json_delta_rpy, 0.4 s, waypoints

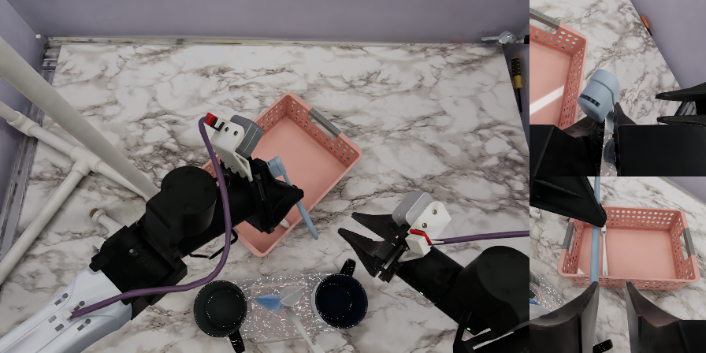R 267 -124 231, 65 73 -21, 75 -66 3, 26. L 317 -36 234, 58 -76 -28, -52 -61 59, 8. Camera 148 0 756, 34 1 -94, 2 -100 0

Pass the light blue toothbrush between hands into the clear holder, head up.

{"right": {"position": {"x": -9.1, "y": -38.2, "z": -10.0}, "rotation": {"roll": -2.5, "pitch": 4.7, "yaw": 0.2}}, "left": {"position": {"x": -39.8, "y": -10.9, "z": 20.0}, "rotation": {"roll": 1.7, "pitch": -8.9, "yaw": -4.2}, "grip": 0.00}}
